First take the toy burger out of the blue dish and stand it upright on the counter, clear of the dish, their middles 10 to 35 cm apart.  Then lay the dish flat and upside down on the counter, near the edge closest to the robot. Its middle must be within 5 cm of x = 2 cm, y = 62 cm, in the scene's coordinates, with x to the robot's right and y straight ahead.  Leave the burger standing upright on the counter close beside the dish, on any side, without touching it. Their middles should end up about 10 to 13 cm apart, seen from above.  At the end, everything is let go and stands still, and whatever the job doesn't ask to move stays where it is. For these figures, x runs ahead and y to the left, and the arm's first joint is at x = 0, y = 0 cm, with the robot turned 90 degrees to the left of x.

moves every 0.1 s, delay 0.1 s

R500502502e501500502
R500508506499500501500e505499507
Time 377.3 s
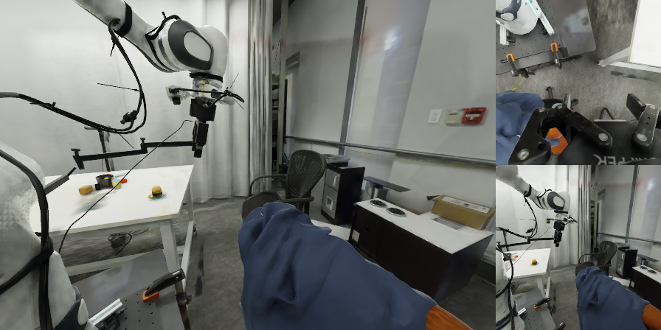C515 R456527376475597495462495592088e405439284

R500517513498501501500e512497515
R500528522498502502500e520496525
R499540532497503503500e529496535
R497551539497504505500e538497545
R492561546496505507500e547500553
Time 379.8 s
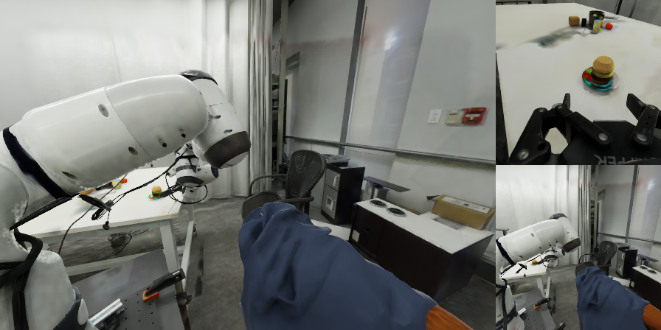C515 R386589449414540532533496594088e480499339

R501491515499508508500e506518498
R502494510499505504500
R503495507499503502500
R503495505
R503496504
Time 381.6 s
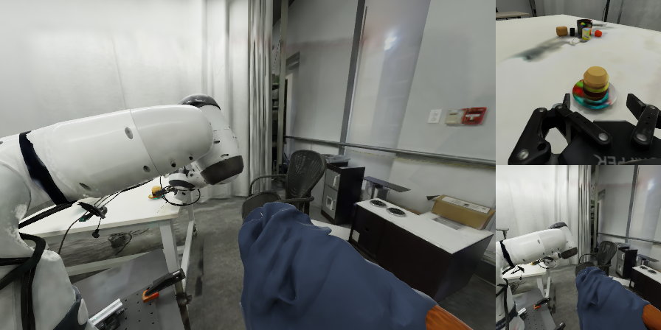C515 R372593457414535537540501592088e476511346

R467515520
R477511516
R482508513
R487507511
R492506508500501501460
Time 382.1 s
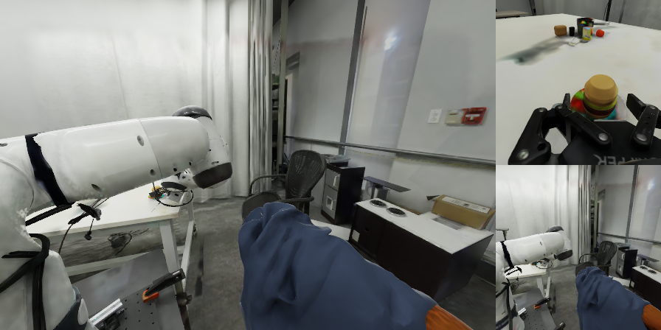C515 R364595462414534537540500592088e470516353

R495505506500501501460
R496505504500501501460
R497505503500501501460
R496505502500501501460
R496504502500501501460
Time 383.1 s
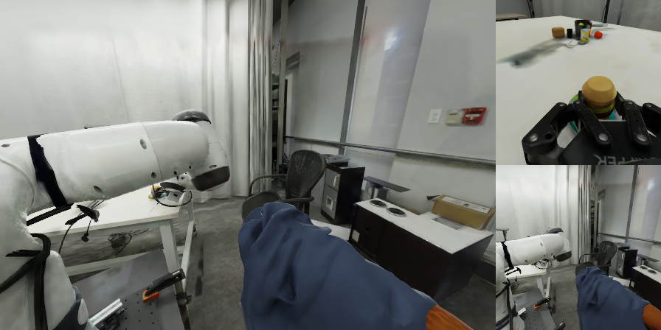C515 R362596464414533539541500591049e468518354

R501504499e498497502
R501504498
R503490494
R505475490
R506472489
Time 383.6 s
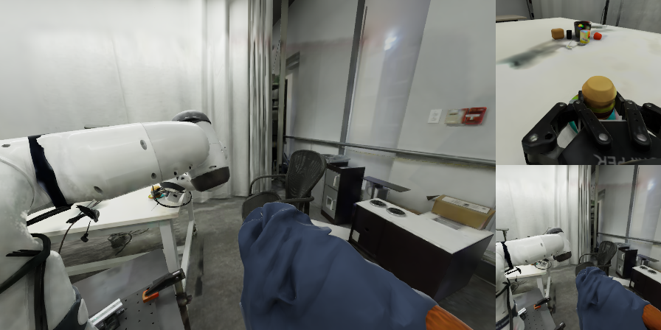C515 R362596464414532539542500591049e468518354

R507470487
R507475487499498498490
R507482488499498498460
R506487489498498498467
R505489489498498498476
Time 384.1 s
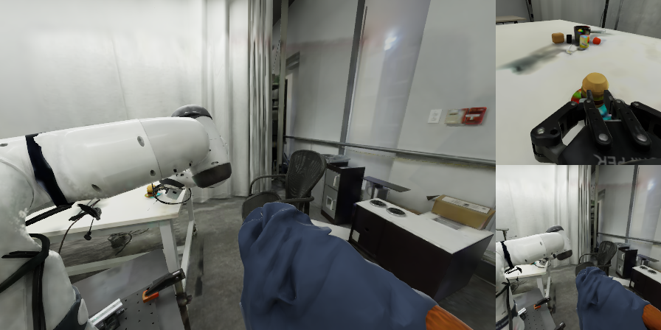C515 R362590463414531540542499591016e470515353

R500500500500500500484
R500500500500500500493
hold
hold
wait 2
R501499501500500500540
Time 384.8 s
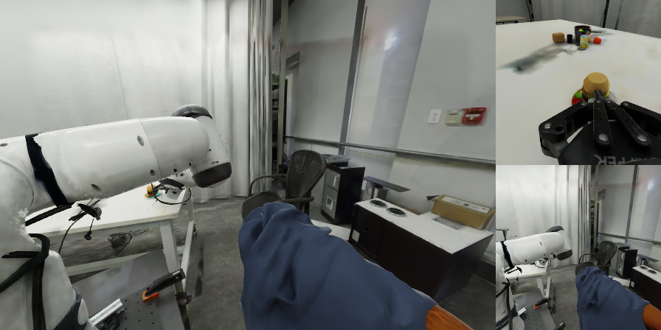C515 R362591463414531540542499591000e470515353

R501499501500500500540
R501499501500500500540
R500499501500500500540
R500499501500500500540
R500499500500500500540
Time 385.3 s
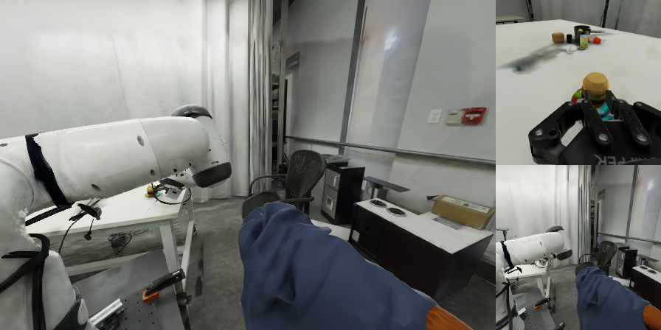C515 R362591463414531540542499591039e470515353

R500499500500500500540
R500499500500500500540
R500499500500500500531
R500499500500500500522
R500499500500500500513
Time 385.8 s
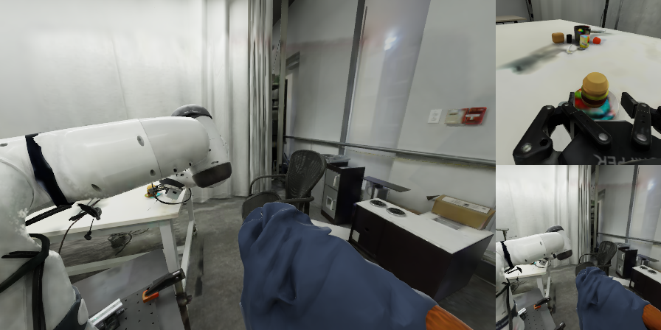C515 R362591463414531540542499591084e470515353

hold
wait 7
R492508505
R486514508499500499500
R481519511
R479520512499500498500
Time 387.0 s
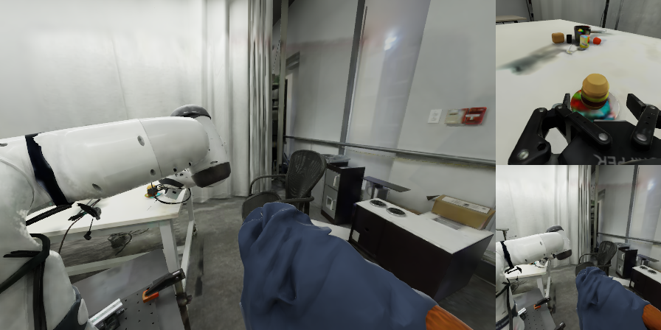C515 R361591464414532540542499591088e468515354

R481519512
R484516511
R488513510
R492511508
R493511507e488505507
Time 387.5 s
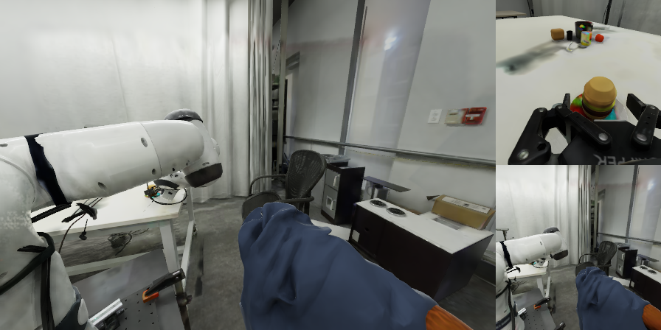C515 R354594467414533539541498591088e462517358

R493510506e488504507
R492510506
R493509505
R496508503
R498508501
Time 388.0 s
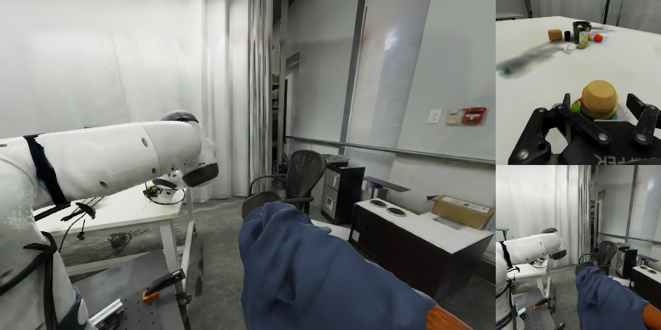C515 R351595469414533540542499591088e459518360

R500508500
R501508500
R501508499
R500507499
R499505500
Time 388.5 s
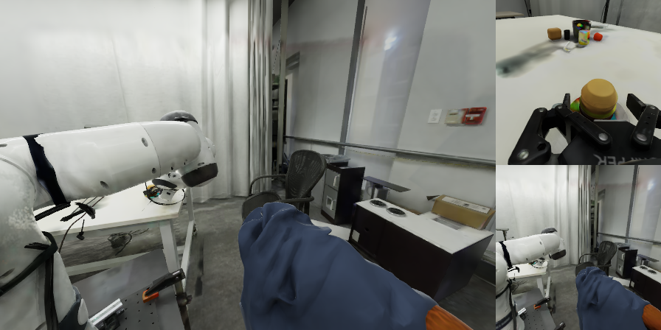C515 R351596469415534540542499591088e458518360

R498502500
hold
hold
hold
hold
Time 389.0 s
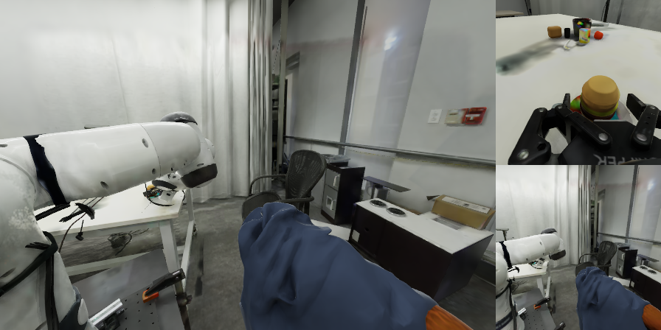C515 R351598469415534540542499591088e458519361

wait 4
R500499500499499501460
R500499500499499501460
R501499500499500500460
R501501499499500500460
R501501499499500500460
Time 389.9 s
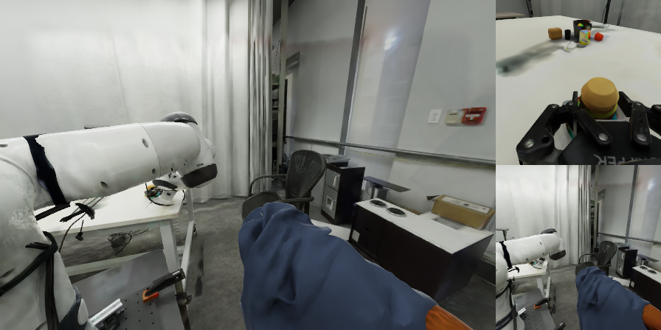C515 R350597470414533539541499591060e458519361

R501501499499500500460
R501501499499500500460
R501501499499500500460
R501501499499500500460
R501501499
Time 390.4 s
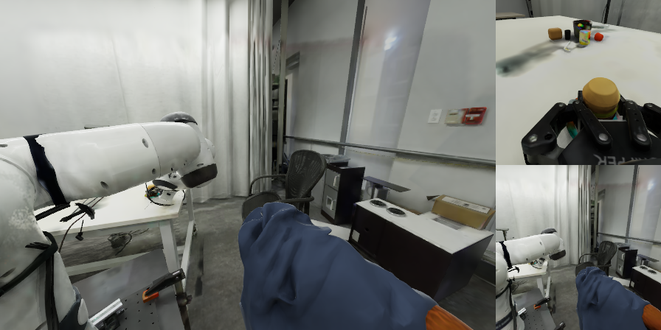C515 R351597470414533539542500591051e458519361

R501501499
R501501499
R501501499
R505491491
R509482484
R513475479
R514468477
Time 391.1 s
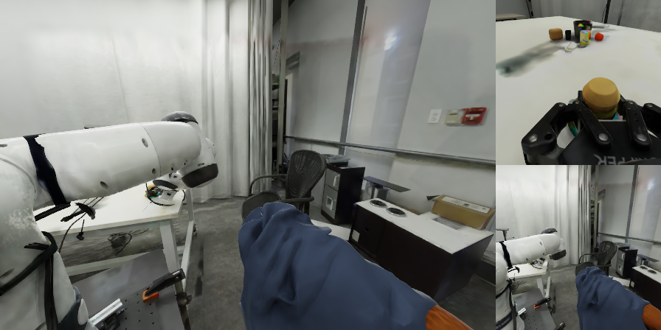C515 R351596468414533539541501591051e459518360

R511472482
R506479487
R501487492
R498491496
R497492498
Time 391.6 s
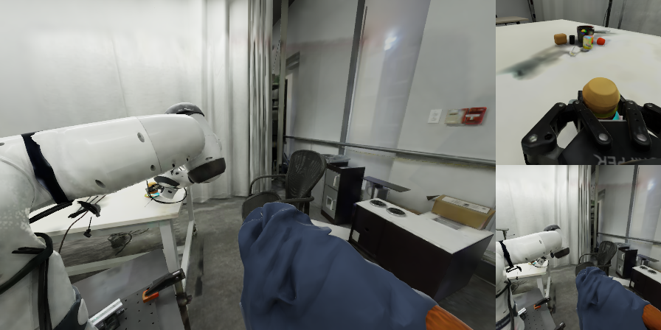C515 R355591464413532538541501591051e465513356

R499493500
R501494501
R502497501
R502499501
hold
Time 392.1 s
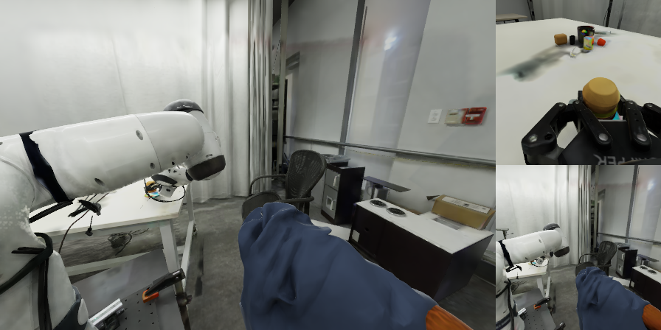C515 R354589463414533539541500591051e464512356

hold
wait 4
R488501490500498500490
R478501479500495500490
R468500470500493500490
R472500475501494500490
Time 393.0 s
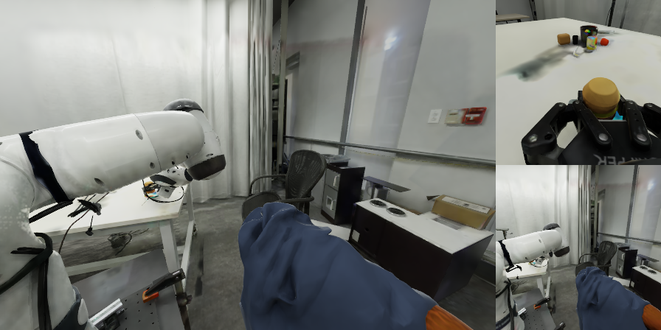C515 R350589458413533536538501592051e464511356

R471500474502493499490
R470500474502492499490
R467500470503491499490
R473500476503493499490
R472499475503492498490
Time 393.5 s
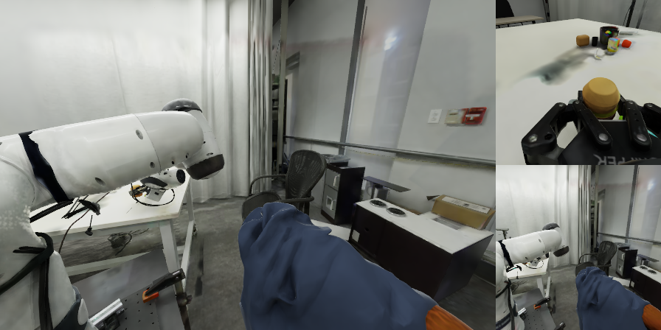C515 R340589448410533528531503595051e463511357

R471499474503492498490
R467499471504491498490
R473499477504493498490
R472500476504492498490
R471500474504492498490
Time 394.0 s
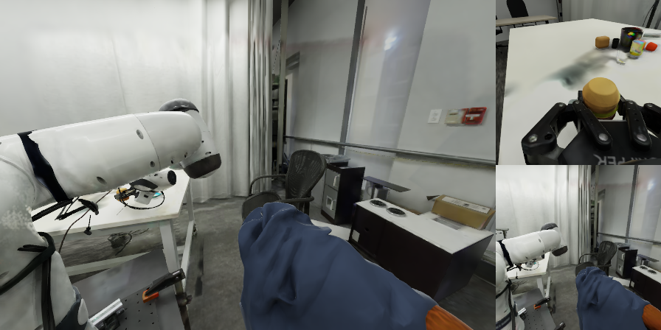C515 R330589438408533520523504597051e461511359

R468501471504491498490
R465502468504490498490
R464503468504490498490
R467504472504491498490
R467505472505491499490
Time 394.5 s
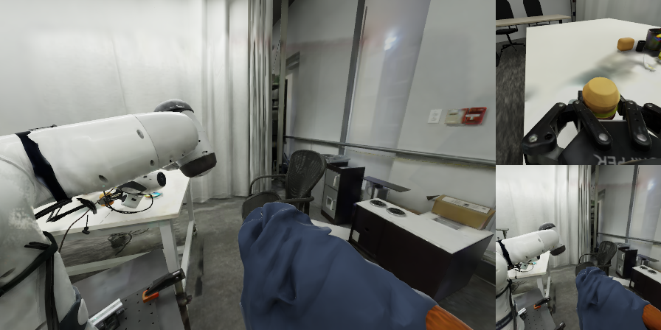C515 R317590424406533510512504599051e456511361

R467506471505491499490
R469506473505491499490
R470508475504491499490
R473509478504492499490
R476509481504493500490
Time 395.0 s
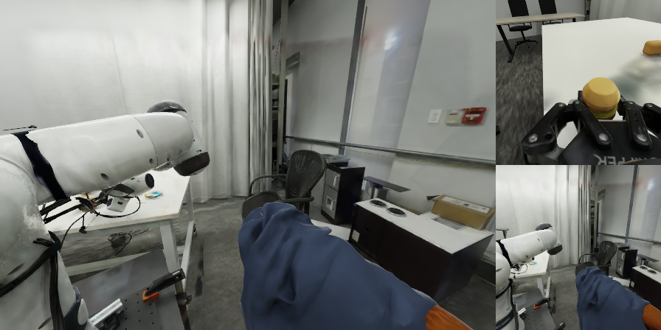C515 R306591413406534501502503600051e450511364

R480508485504494500490
R484510490504495500490
R487511494504496501490
R490513497504497501490
R491511499504498501490
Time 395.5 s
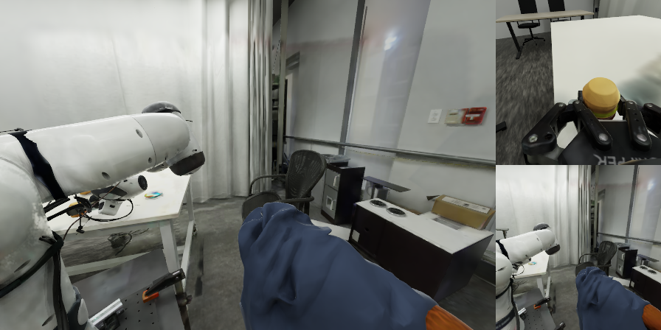C515 R301593407406535496497503600051e447512365

R492512502504498501490
R493512504504499502490
R493514505504499502490
R493512506504499502490
R493510506504499502490
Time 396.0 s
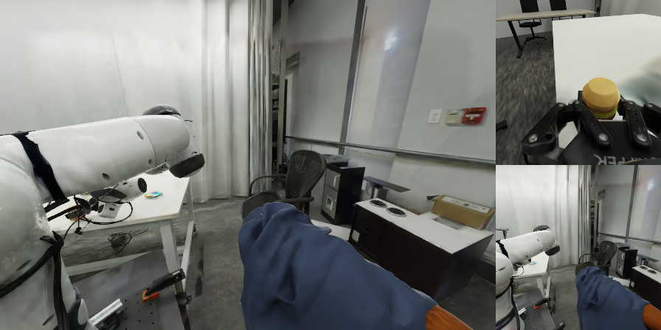C515 R301596406406534496497503600051e446513366

R492508505504499501490
R492506505504499501490e493508503
R493505505504498501490
R493505505504499501490
R494504504
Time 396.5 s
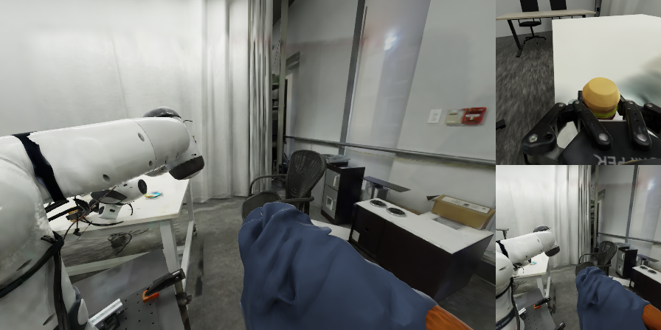C515 R300597407406535496496501600051e446515366

R495503502
R498502501
hold
hold
hold
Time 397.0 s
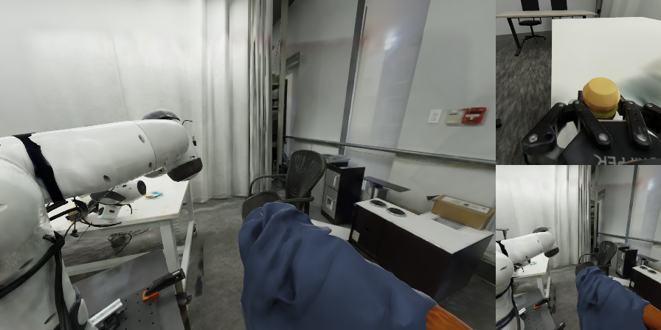C515 R299598408406534496496499600051e444516366

hold
R501501500499500500537
R501501500499500500537
R501501500499500500537
R500499500499500500530
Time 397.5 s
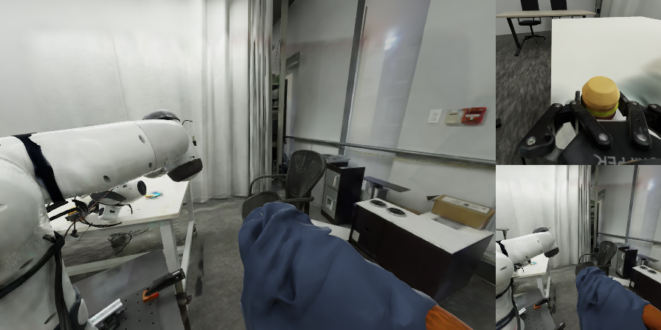C515 R299599408406534497496500600063e444517366

R499496499500499501521
R499495499500499500512
R499495499
R499495499
R500496499
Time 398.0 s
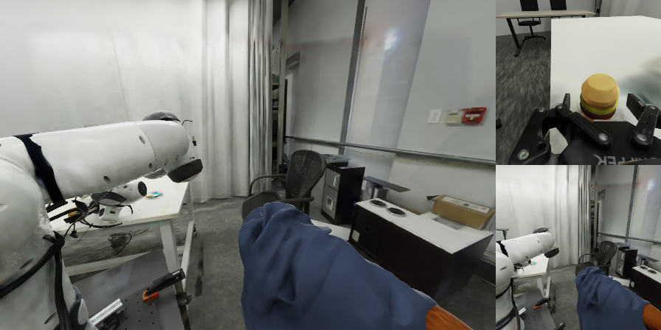C515 R299599408406534497496500600088e444517367

R500497499
R501498499
hold
hold
hold
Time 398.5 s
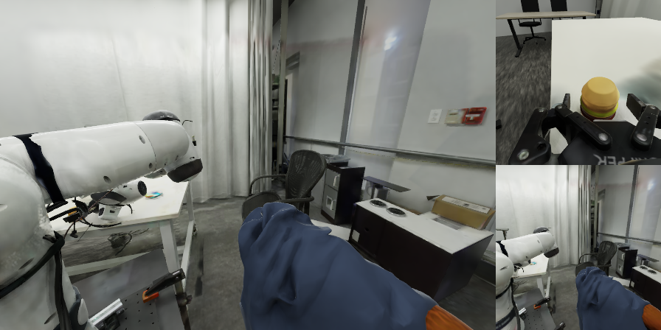C515 R299598408406533496496500600088e445516366

R515495500503501498500
R529491500505502496500
R538489500507503495500
R546488505509504493495
R549489509510505493495
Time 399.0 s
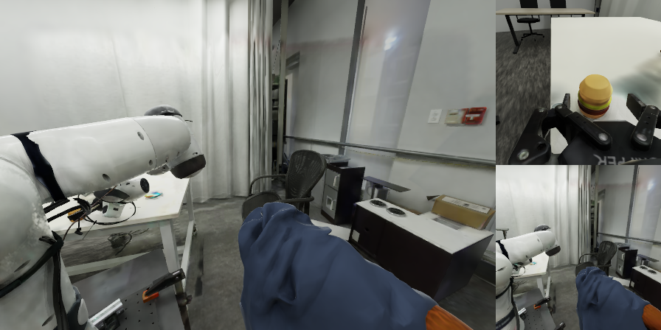C515 R305596409407535498497497600087e448513365

R545491510510505493500
R543494516510506493492
R541496521510506493492
R539498525510506493495
R539498527510506493492
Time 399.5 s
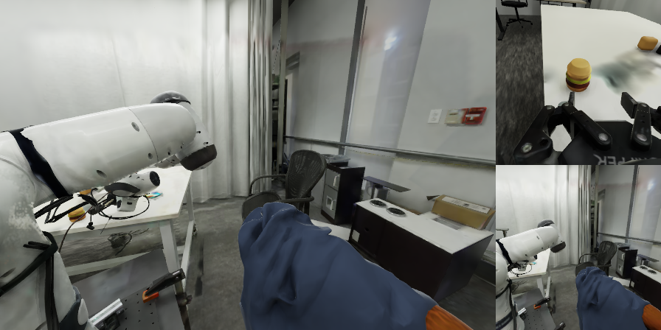C515 R321593416409542508503488599075e457506360

R540498529510507492492
R540498529509507492493
R540498529509506492492
R540498529509506492492
R541499530509506492495
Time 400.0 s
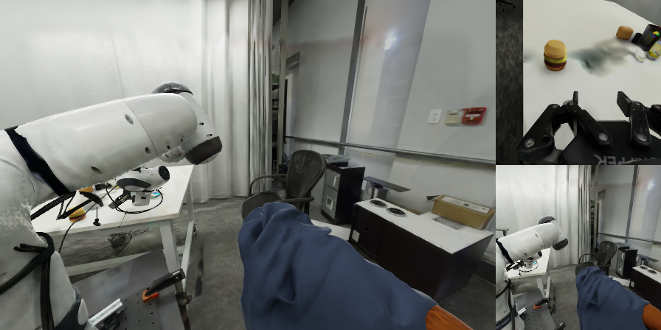C515 R336592428414548520510478597058e461500356

R541500531509506492492
R542502533509506492492
R542503533508506491494
R542503534513502489491
R542502534518498486491
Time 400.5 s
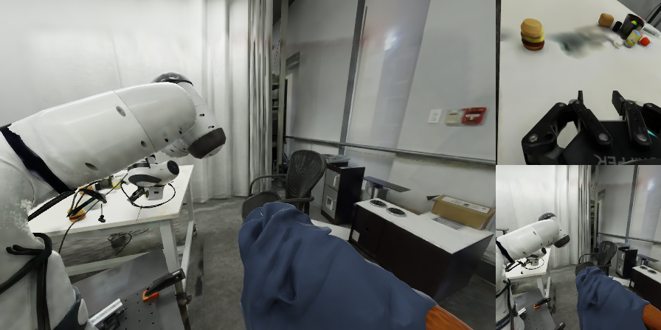C515 R349591438419552528514470594049e464496353

R531502525516498488494
R521503517517495489500
R513504510518492490500
R508505506532480484486
R507505504545470478486
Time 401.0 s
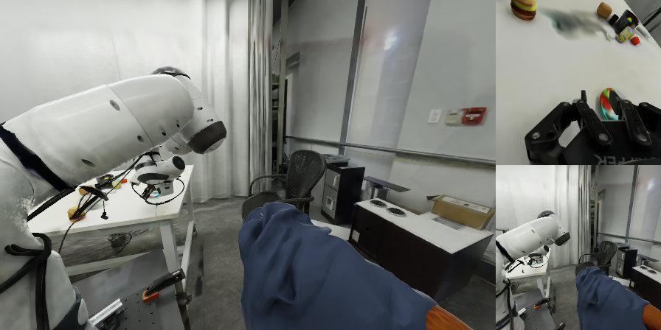C515 R357591445424556533502451587039e464494352

R506505504543472480486
R505505502536477485500
R508505505530482488494
R510505509527484490500
R519507517522487492500
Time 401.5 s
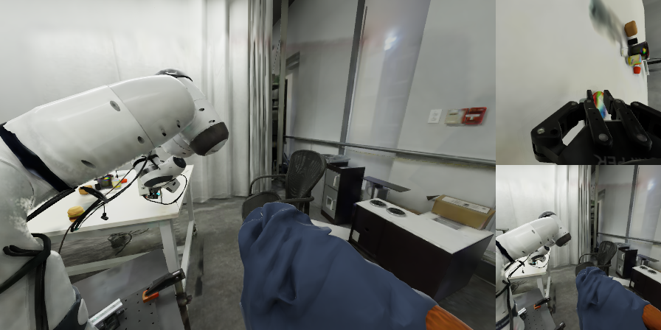C515 R360591446426558532461422549021e466495351

R524508523518490494500
R522508523513493496500
R520508522510494498500
R516508519508495499500
R513508517507496499500
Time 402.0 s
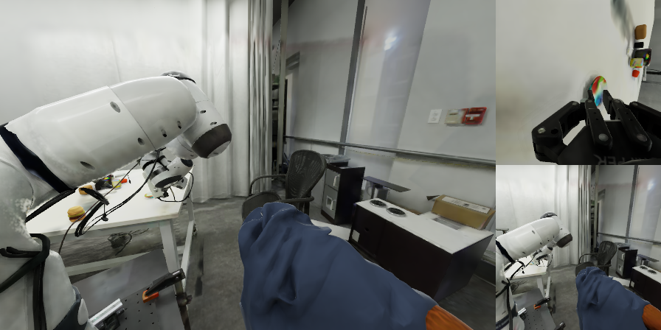C515 R368593452427560534451420535021e467496351

R511508515506496500500
R509507513506497500500
R507507511505497500500
R506507510505497501500
R506507510505497501500
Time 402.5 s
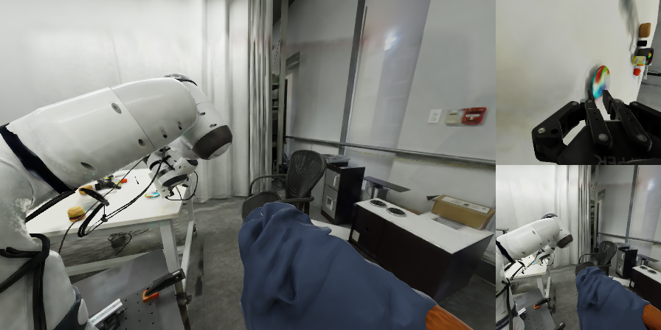C515 R372594456428561534447421530021e468497351

R506508510505498501500
R506508509505498501500
R503507507504498501500
R501506505503498501500
R500506504503499502500
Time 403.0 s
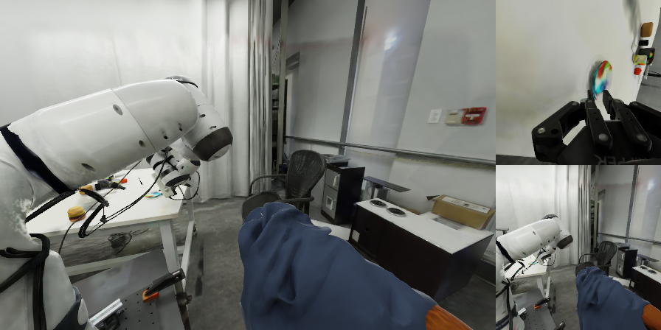C515 R374594457428561534446421528021e468498351

R500506504503499502500
R500506504503499502500
R500505503503499502500
R500503503
R500501502
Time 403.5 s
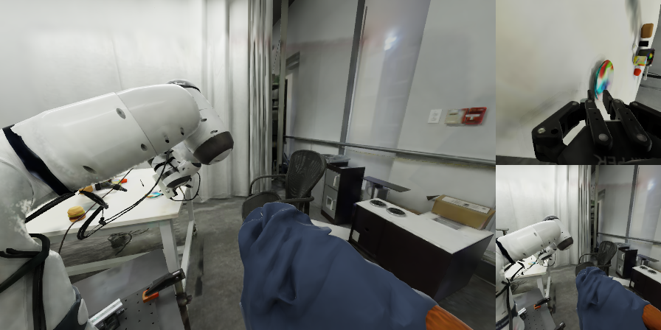C515 R374596458427559534446420525021e469501351

R499498502
R498496501
R498495500
R499496500
hold
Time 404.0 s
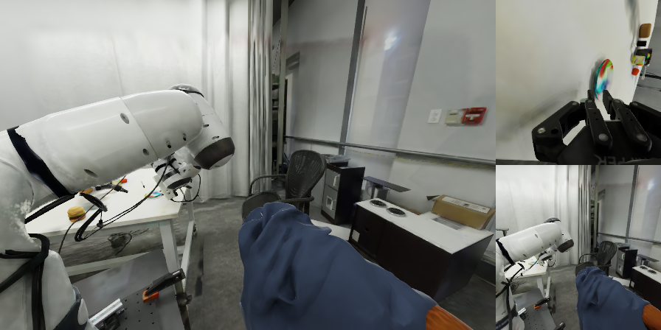C515 R374596459426558534448418524021e470503351

R502500498
R502501498
R502501498
R501501498
R500501498
R500501498
R498506500
R495511502
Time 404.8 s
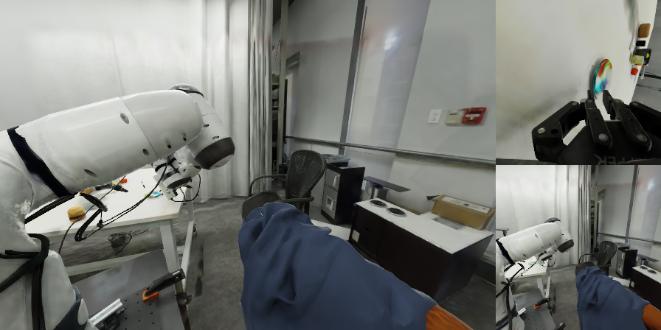C515 R374596459426558535448418524021e470503351

R492514504
R489516507
R485513511
R484510515
R487507515
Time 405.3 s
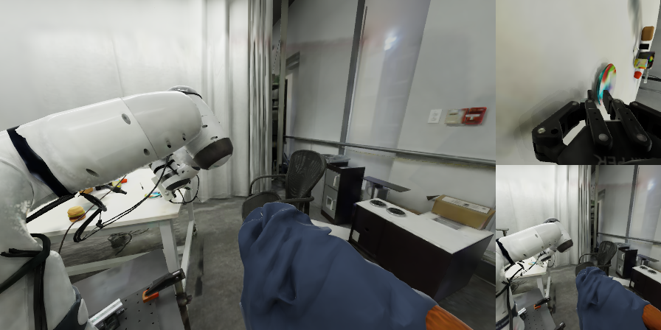C515 R371599458426559533446419524021e468504352

R488506515
R490505514500503500500
R490505514500503500500
R490505513500503500500
R490506513500504501500
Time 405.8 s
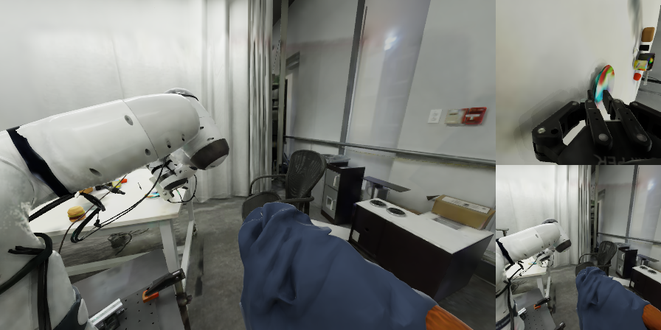C515 R367599460426559532446419523021e465504355

R490506513500504501500
R492506512499504501500
R494506511499503501500
R496505510499503501500
R497505509499503501500
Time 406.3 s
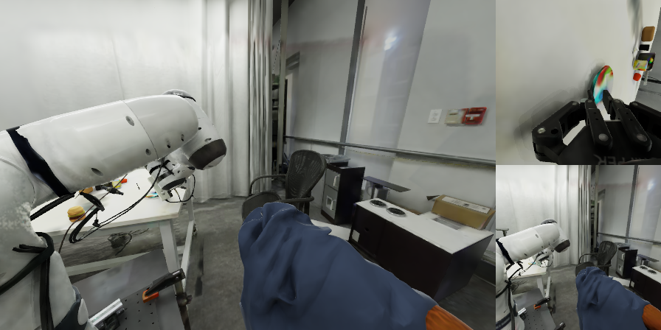C515 R365599461426559533446419523021e463505356

R498505508499503501500
R498506508499503501500
R497505507
R498504506
R498502504
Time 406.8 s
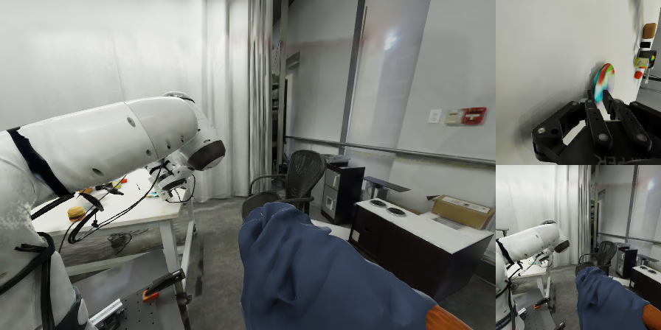C515 R365600463427559534447419525021e462506357

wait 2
R501501499
R501501498
R501501498
R501501498
R501501498
R501501498
R501501498
R501501498
R500502499
R498503500
R497503501
R495503501
R495503501500500500479
